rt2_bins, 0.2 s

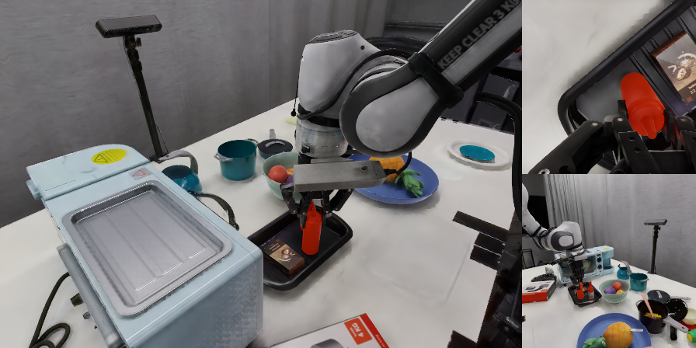R 552 163 82, 0 0 -100, 70 72 0, 33. Camera 312 577 498, 57 -62 -54, -74 -67 -1

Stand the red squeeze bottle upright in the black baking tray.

0 129 128 127 128 128 128 255
